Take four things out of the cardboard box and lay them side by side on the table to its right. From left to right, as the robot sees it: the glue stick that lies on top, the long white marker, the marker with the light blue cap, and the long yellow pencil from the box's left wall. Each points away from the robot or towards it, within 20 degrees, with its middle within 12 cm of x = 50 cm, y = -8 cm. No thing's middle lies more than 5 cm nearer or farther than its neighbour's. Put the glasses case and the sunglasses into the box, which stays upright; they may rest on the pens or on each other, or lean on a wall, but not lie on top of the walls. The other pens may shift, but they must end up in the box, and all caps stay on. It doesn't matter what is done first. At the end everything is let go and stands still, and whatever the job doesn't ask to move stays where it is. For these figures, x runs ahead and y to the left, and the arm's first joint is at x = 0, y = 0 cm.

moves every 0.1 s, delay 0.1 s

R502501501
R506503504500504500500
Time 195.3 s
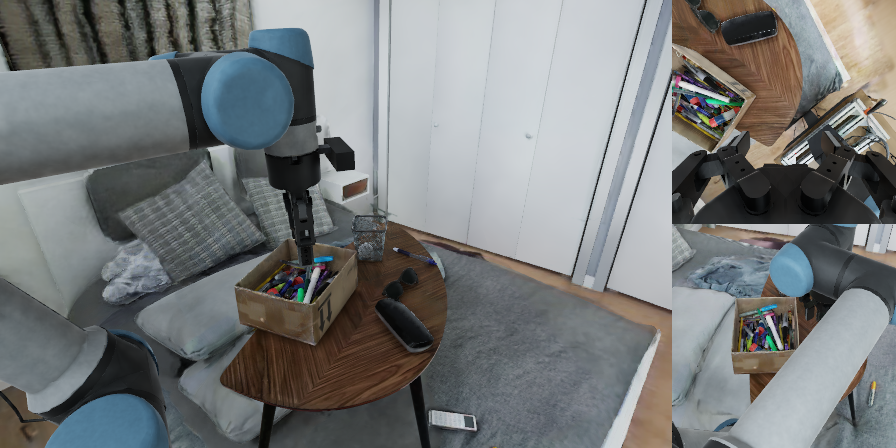C527 R482579376500600499521499402085

R513507509500508500500
R519512513500513500500
R525517518500515500500
R530521521500519500500
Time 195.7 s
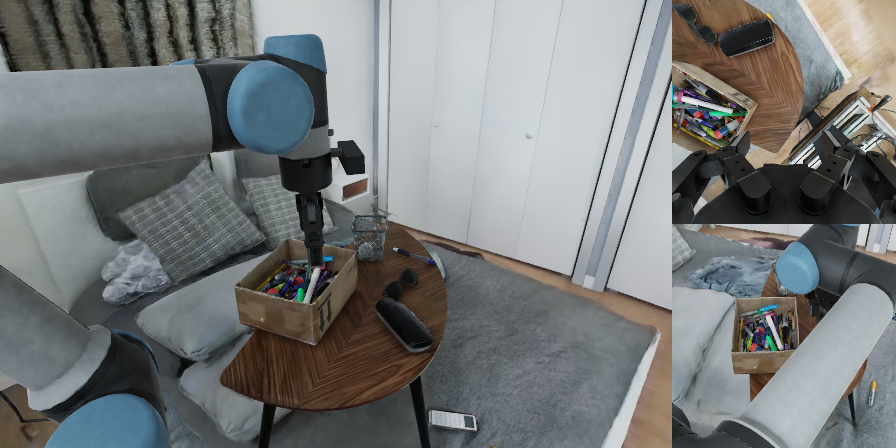C527 R489582380500600499508499400085

R534525524500522500500
R536530526500524500500
R537535528500526500500
R537540530500527500500
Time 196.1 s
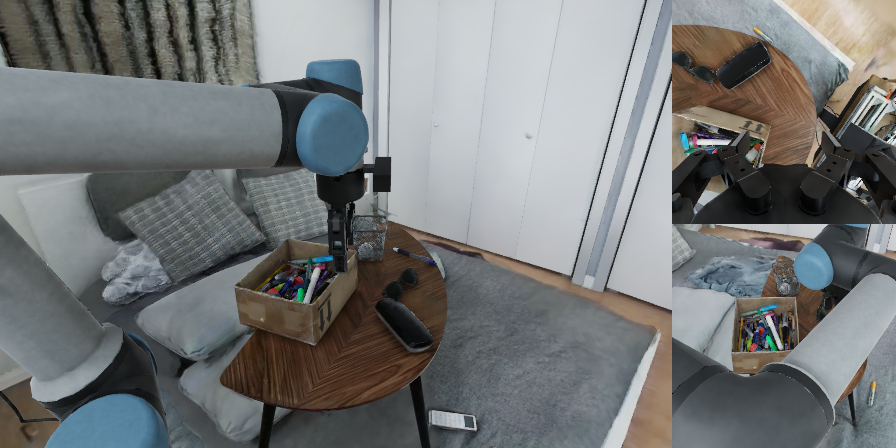C527 R502592389500600499479499402085

R536544530501529500500
R535547529501528500500
R533550528501529500500
R530552526500528500500
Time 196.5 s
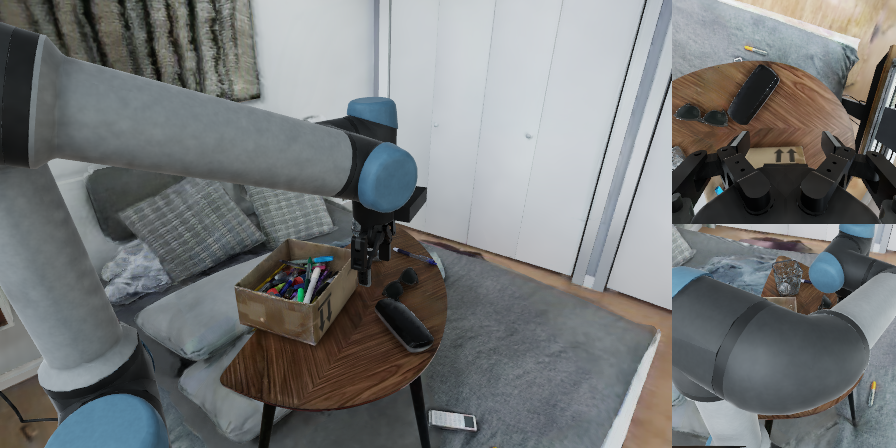C527 R516608400501600500445500416085

R526552524500527501500
R523551522500525501500
R520549520500524501500
R516546517500522500500
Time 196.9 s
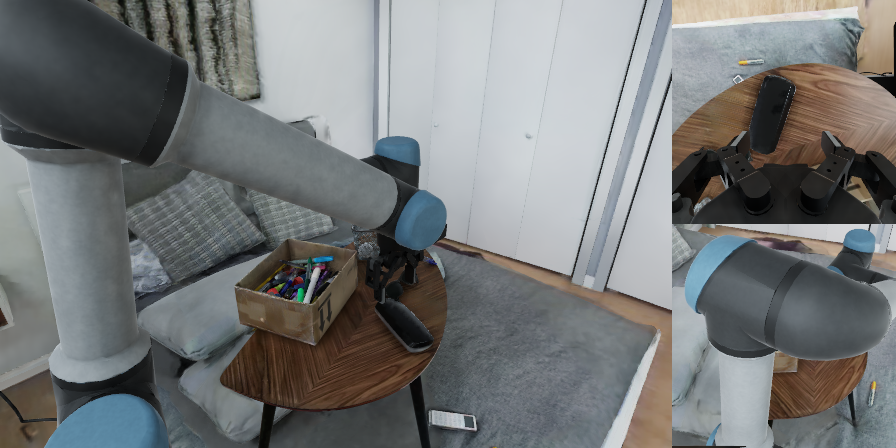C527 R525627408500600500421500439085

R512540514500518500500
R508534511500514500500
R505526508500511501500
R502517504500507501500
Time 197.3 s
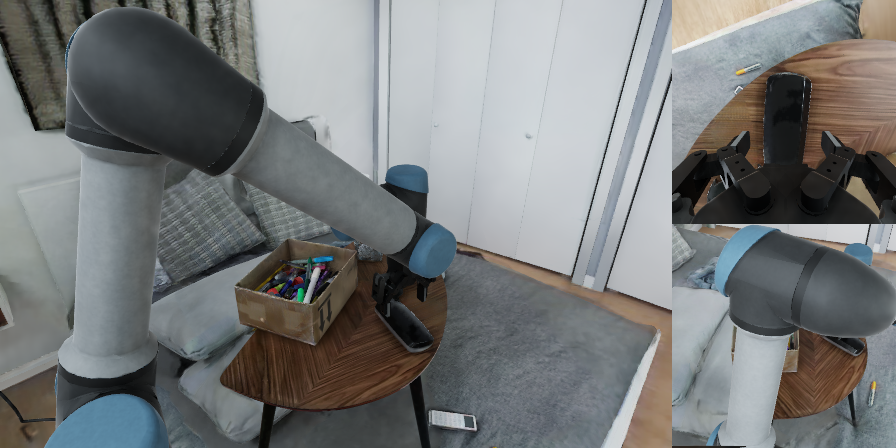C527 R529639412500600500410500456085

R500508502500503500500
R499503501
R499502500
R498502499
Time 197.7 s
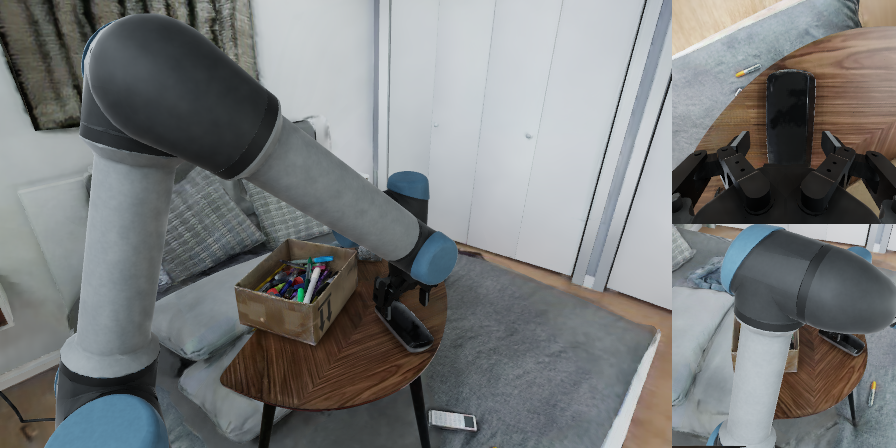C527 R530640413501600500409501458085

R498502499
R499502499
R499501500
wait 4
R498506499
R497511499
R497510499
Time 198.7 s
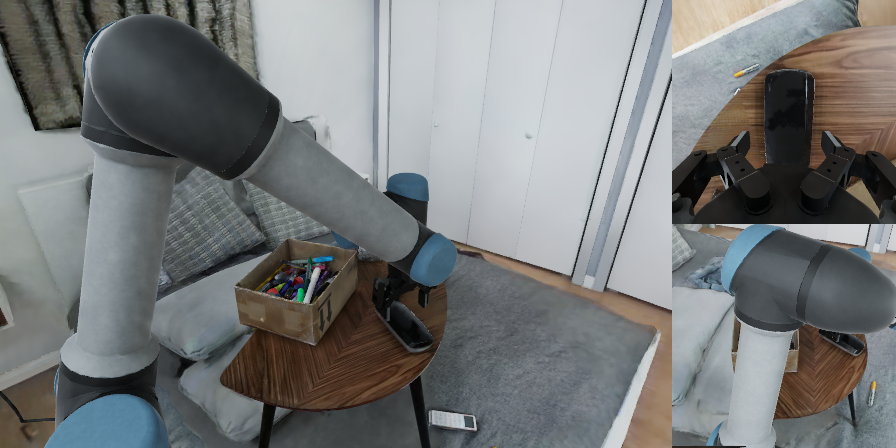C527 R529643412500600500409500458085

R499507500
R500507500
R500509500
R500509500
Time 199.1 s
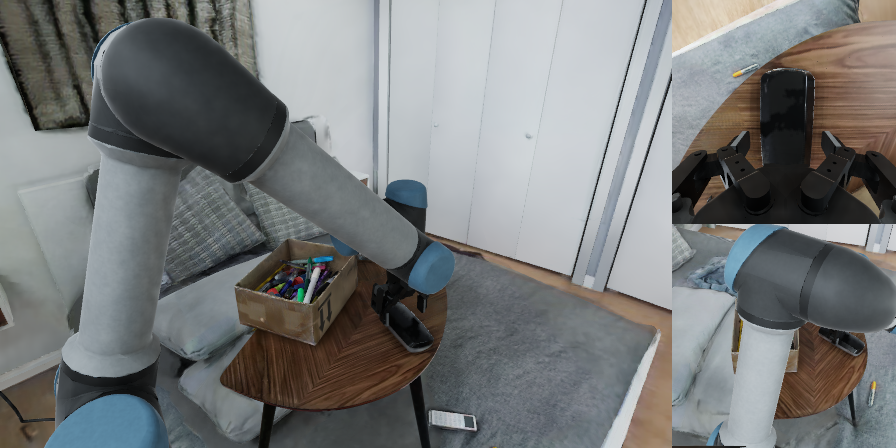C527 R529645412500600500409500458085

R500508500
R500507500
R500505500
R500504500
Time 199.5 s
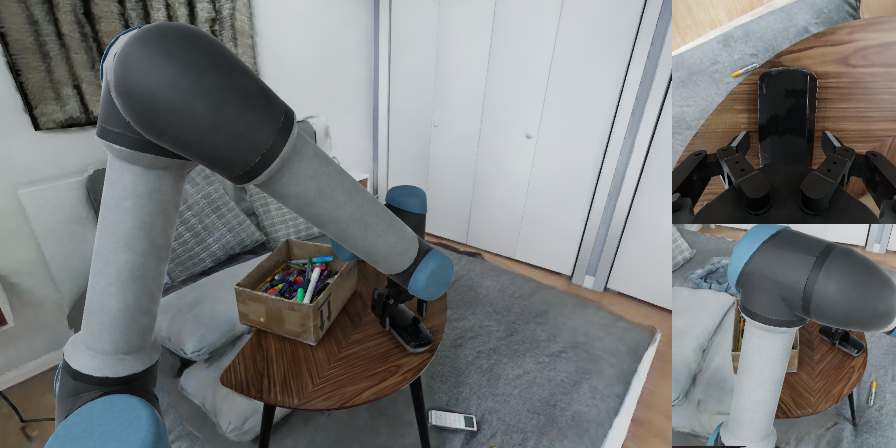C527 R529648412500600500409500458085

R500502500
R500500500
R500499500500500500460
R500498500500500500460
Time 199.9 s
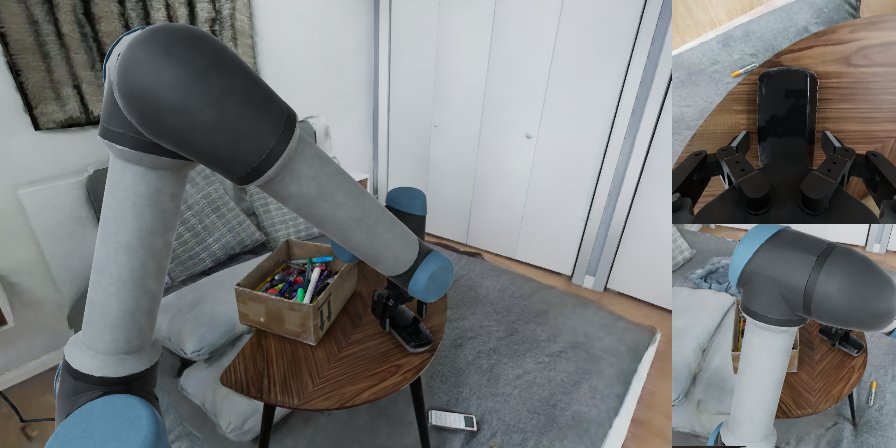C527 R529648412500600500409500458084

R500497500500500500460
R500497500500500500460
R501495500500500500460
R501494501500500500460
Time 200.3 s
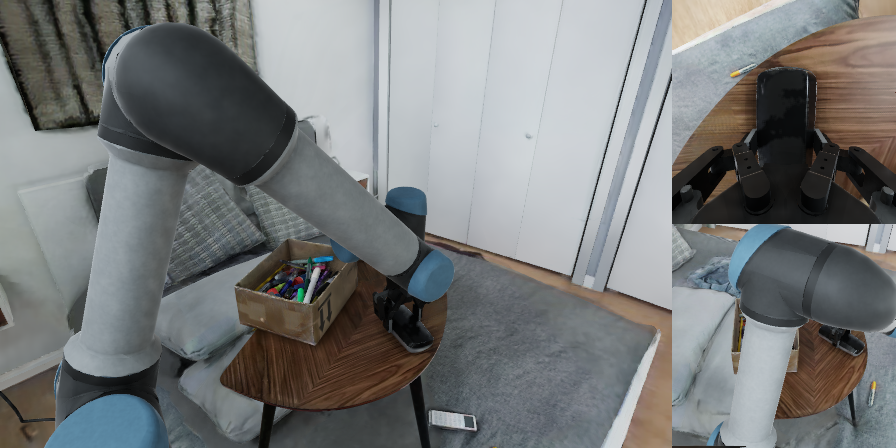C527 R528648412500600500409499458063

R501489501500500500460
R502486501
R502483501
R502483501
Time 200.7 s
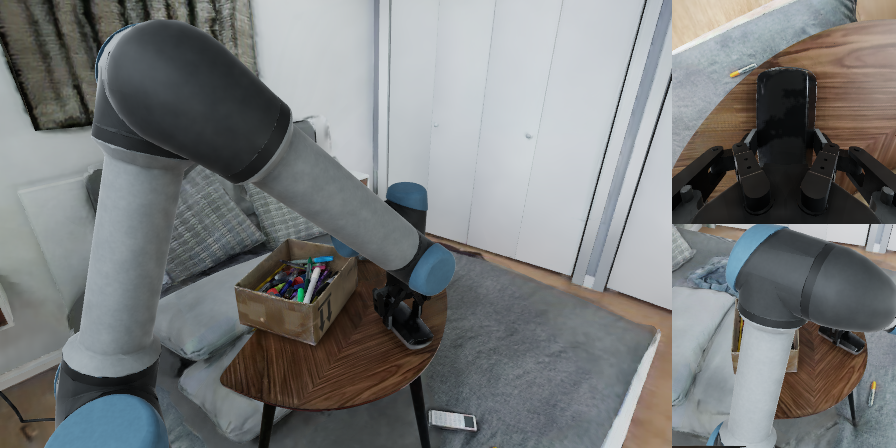C527 R528645412499600499409499458063

R502488501
R502492501
R502496501
R502497501
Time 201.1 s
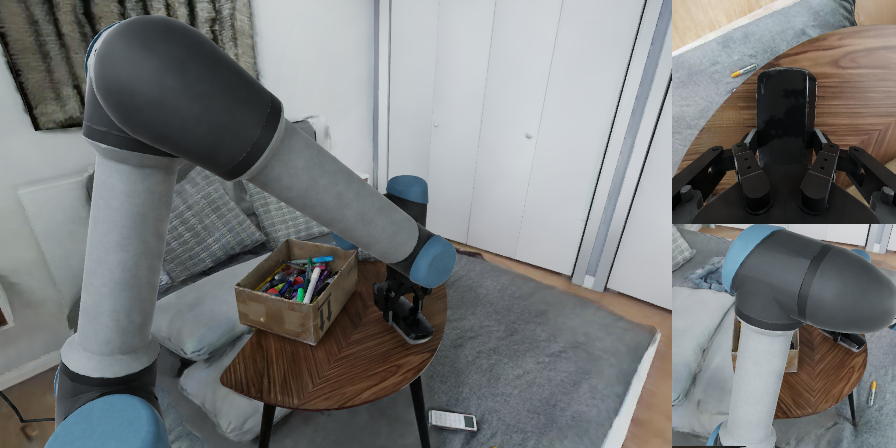C527 R528642412499600499409499458063

R502497501
R502497501
R501498500
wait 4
R495499494
R481499478
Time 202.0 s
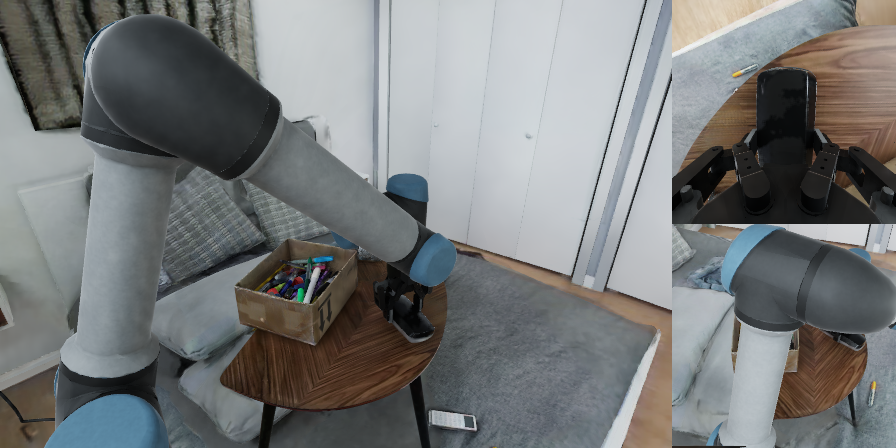C527 R528642412500600500409499458063

R462499458
R447501443
R441504441
R445506448
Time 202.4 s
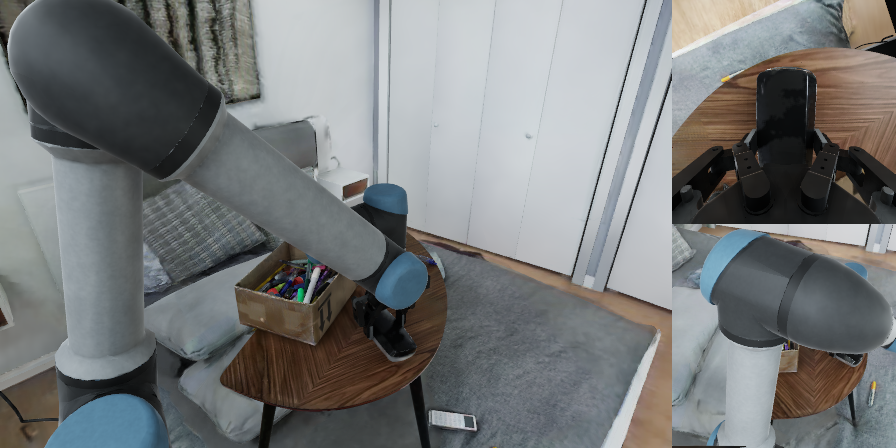C527 R511642395500600500409499458063

R461506465
R481503483
R495502495
hold
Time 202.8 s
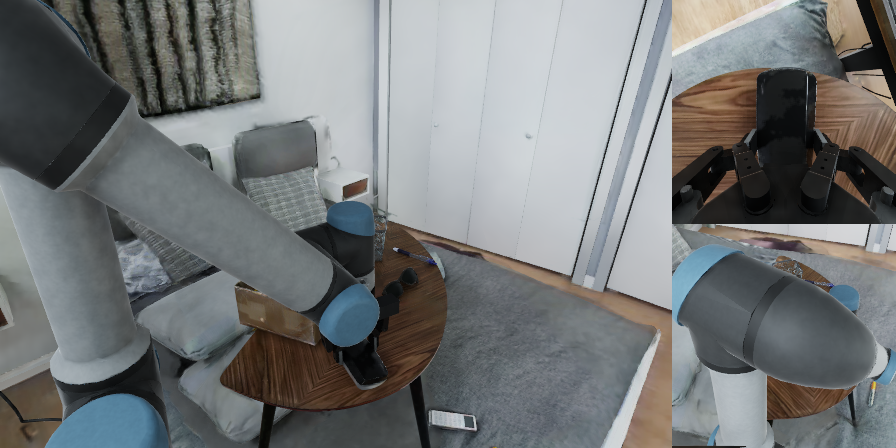C527 R502643386500600500409500458063

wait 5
R500504500
R500506500
R500509500
R499509500
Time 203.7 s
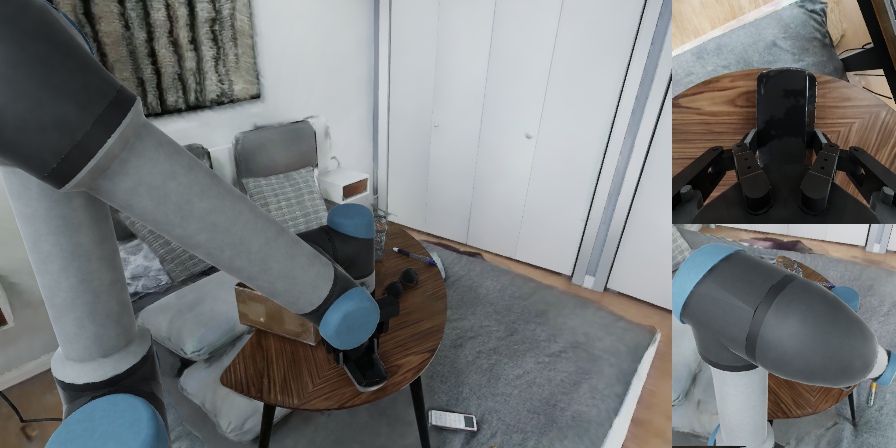C527 R502645386500600500409500458063

R499508500
R499505500
R500504500
R500504500
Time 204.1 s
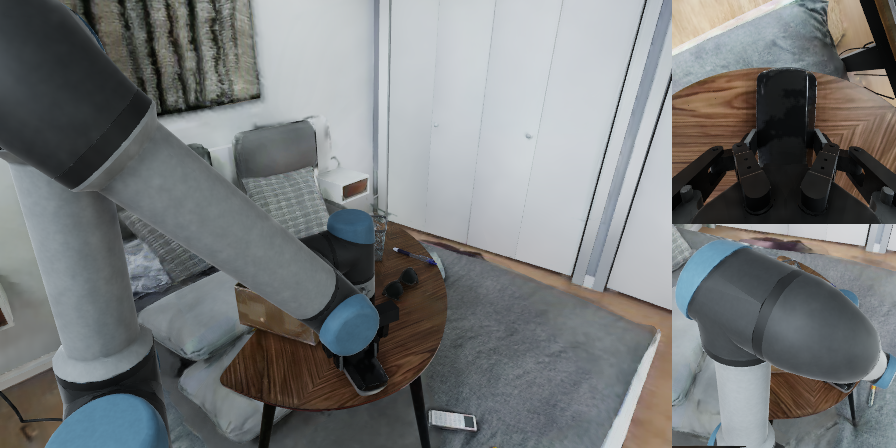C527 R502647386500600500409500458063

R500503500500500500514
R499502500500500500513
R499501500500500500513
R499501500500500500509
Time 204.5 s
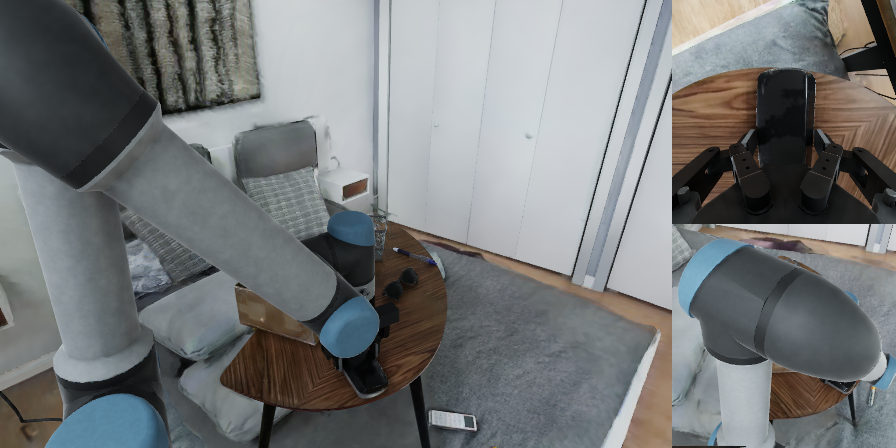C527 R502647386500600500409500458076

R499498500
R499496500
R500491500
R501487500
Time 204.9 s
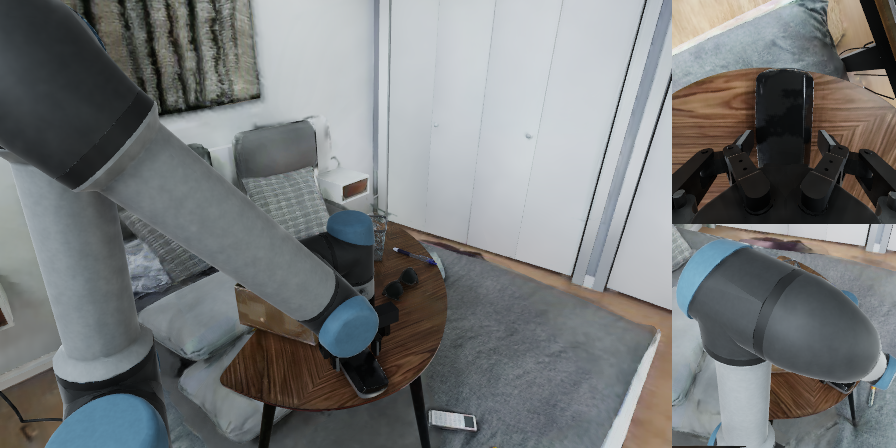C527 R501647386500600500409499458076

R501484501
R501484501
R501484501
R501484501
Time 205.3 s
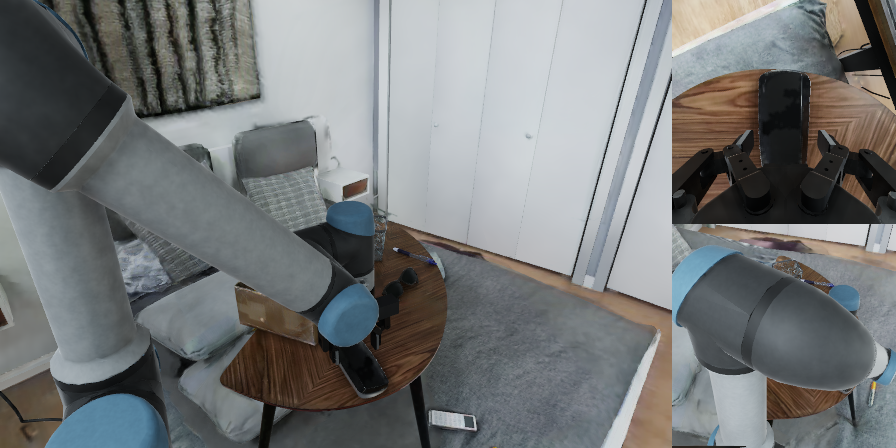C527 R501642386499600500409499458076

R501484501
R501484501
R501484501500500499460
R501484501500500499460
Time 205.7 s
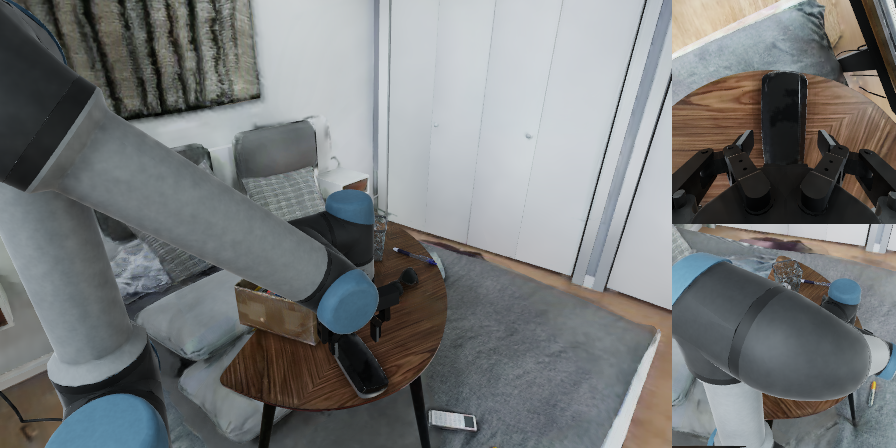C527 R501637386500600500409499458075

R501489501500500500460
R500494501501500500476
R500498501501500500492
R500498501
